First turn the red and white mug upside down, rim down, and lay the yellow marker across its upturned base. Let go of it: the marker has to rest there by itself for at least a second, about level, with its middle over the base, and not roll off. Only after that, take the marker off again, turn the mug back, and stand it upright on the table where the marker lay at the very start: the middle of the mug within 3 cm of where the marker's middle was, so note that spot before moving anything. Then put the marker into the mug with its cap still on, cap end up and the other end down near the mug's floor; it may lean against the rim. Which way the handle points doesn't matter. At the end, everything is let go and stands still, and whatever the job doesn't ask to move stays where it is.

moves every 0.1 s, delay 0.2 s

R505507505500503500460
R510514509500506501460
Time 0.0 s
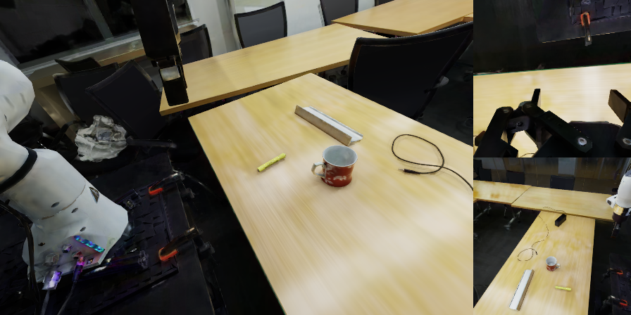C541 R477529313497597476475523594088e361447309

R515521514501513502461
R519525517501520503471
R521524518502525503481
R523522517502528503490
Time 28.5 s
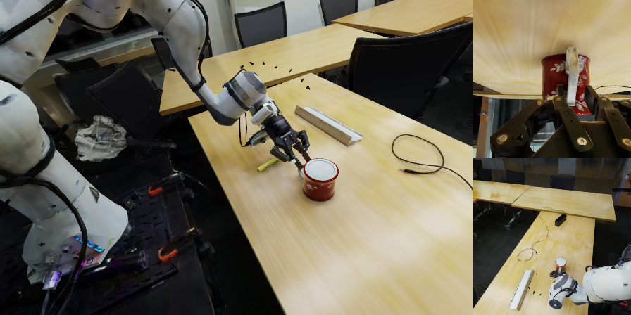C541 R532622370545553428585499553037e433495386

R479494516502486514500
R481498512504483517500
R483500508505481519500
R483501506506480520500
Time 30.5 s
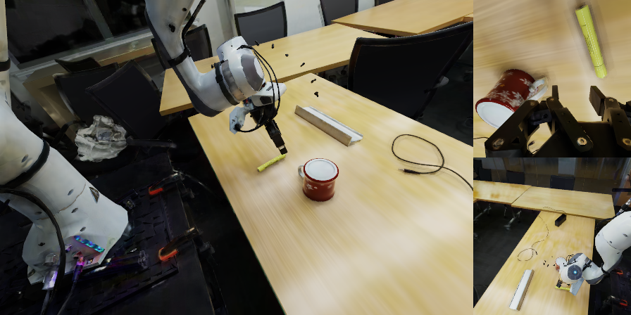C541 R518618386532593483493520598046e443466357

R488499509505481518500
R489499508505482517500
R492500506504487513500
R494500507503490511500
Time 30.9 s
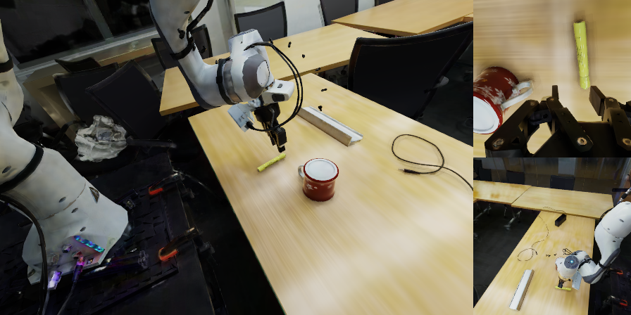C541 R514617389516599494466511593046e450465344

R494502508502491511500
R493502511503491511500
R496503511503494510500
R500505509503498507500
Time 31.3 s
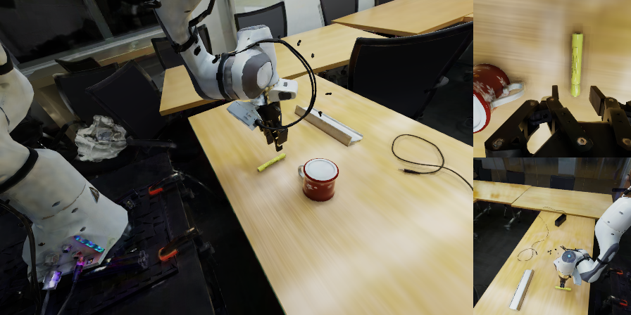C541 R511616390507600497452506587046e453465337

R503506508502501505500
R504507507502502504500
R504506508502503503500
R504505507502503503500
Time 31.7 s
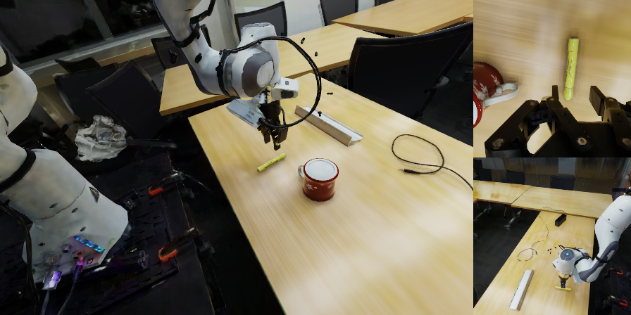C541 R510615390503600499446503584046e454465335

R504505506501503503500
R504504503
R503503502
hold
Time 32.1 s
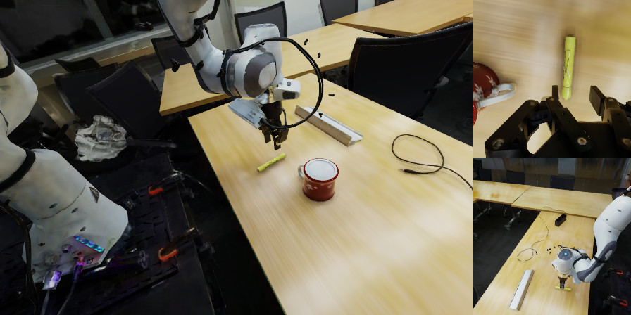C541 R510616392500600500448501585046e455466334

hold
R498498499
R498498499
R499498499
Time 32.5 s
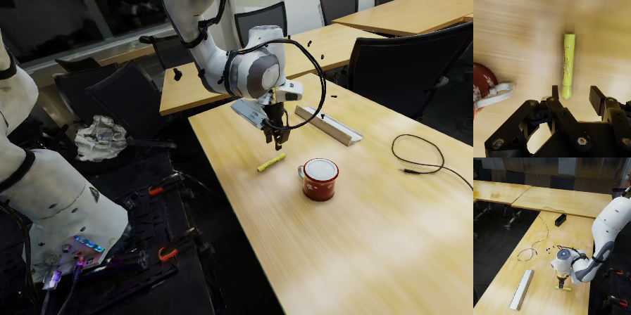C541 R511617392499600500449500586046e456468334

R499498498
R499498498
R499498498
R499498498
R499498498
R496508497500500499491
R492518496500500499491
R491528495500500499494
R492534497
R494536499
R496532501
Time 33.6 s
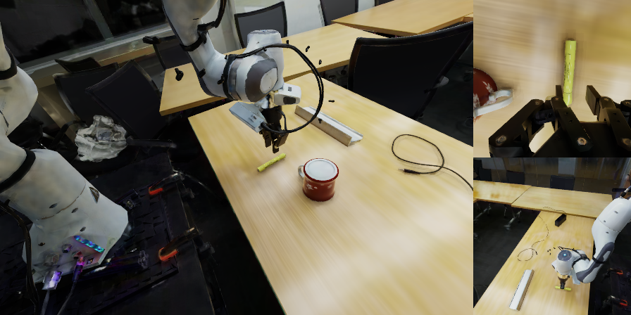C541 R509620391498600499448500586037e457469335

R498528503501502498500
R501523504501502498500
R504520505501502497500
R505519506501502497500
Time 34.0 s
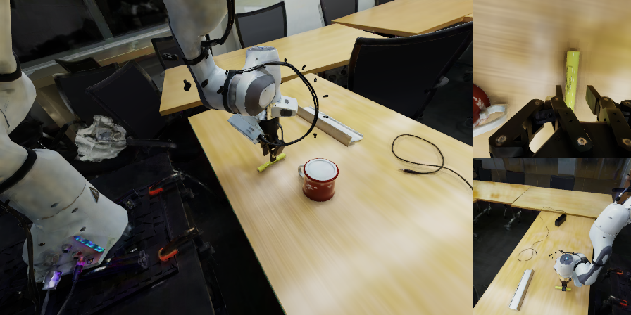C541 R506628389497600499448499585037e459473337

R506517506501502497500
R506517506501501497500
R506517505501501497500
R506517505
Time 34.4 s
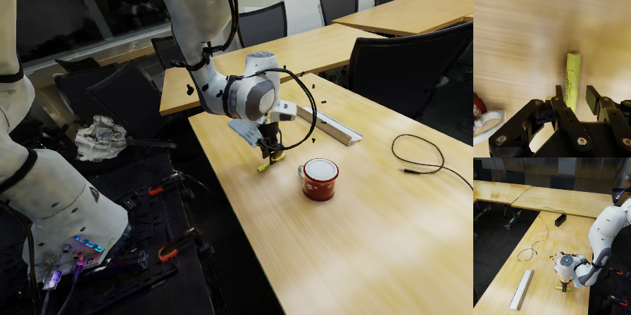C541 R506631389498600499449500586037e460474338

R505515505
R505513506
R505510506
R506509505
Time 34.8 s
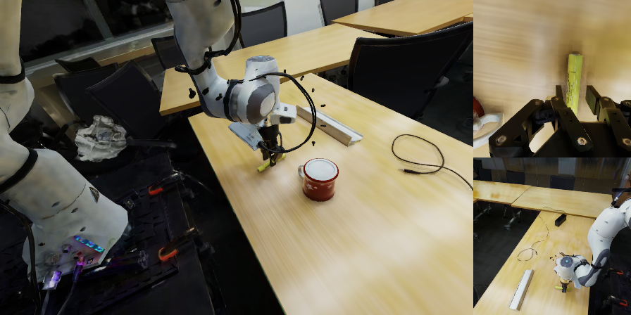C541 R506633389498600499448500586037e461476339

R506508505
R505509505
R504508504
R502507503
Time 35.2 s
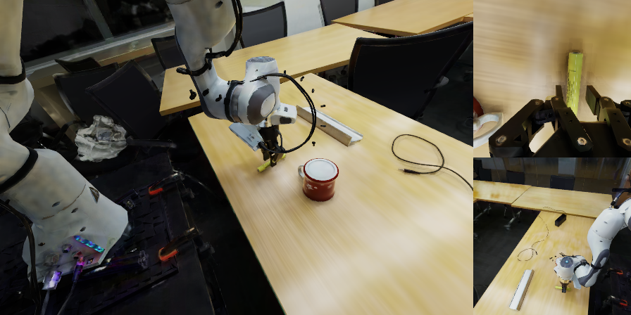C541 R507634390499600499449500586037e462477339

R501504502
hold
hold
R500497499
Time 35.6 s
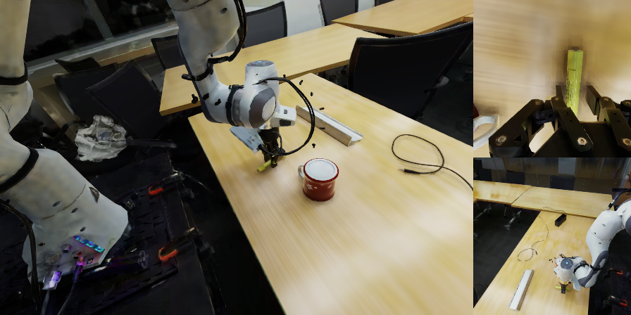C541 R507636391500600500449500586037e463479340

R500497499
R499498499
R499498499
R499498499
R499498499
R499498499
R499498499
R499498499500500501464
R499498499500500501464
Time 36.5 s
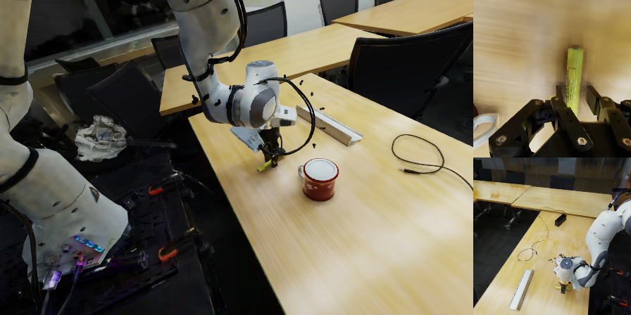C541 R508636391500600500449500586037e463479341

R499498499500500501467
R499498499500500501477
R499498499500500501485
R498499499500500501485
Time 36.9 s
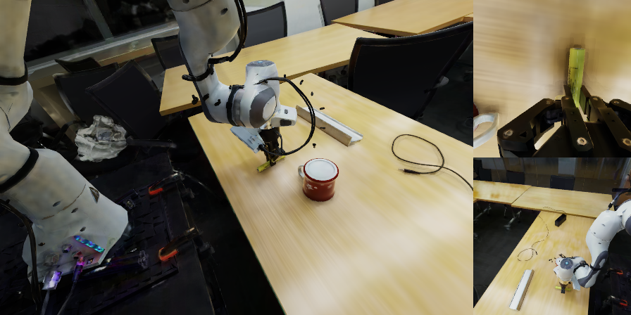C541 R508636391500600500449500586016e463479340

R498499499500500501485
R498499499
R498499499
R498500499
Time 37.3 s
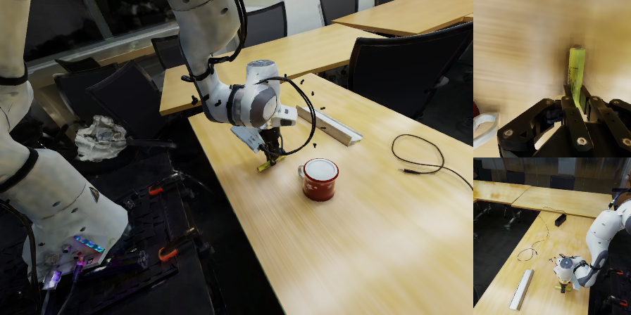C541 R508636391500600500450500587016e463479340

hold
hold
hold
R500499500
